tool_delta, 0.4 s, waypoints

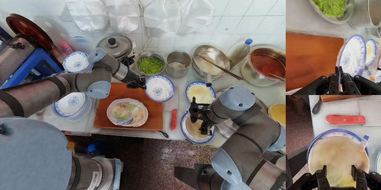R 264 658 165, 0 100 0, 17 0 99, 55. L -16 627 367, 59 81 0, 81 -59 1, 6. Camera 744, -3 89 45, 100 4 0

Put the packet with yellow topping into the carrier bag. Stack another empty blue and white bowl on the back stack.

R602503483500499516459 L477406389500533458495
